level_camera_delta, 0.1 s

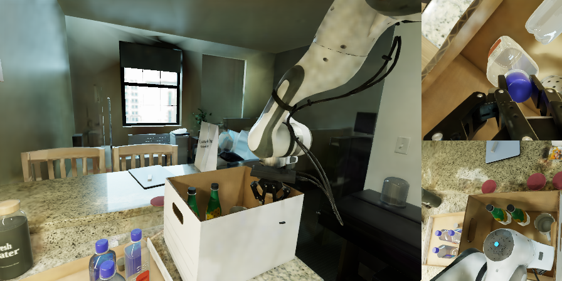R 220 372 673, 1 100 0, -94 0 35, 31. Camera 549, 1 19 98, 100 -4 0

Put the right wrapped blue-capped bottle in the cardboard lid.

R484454488499500500470
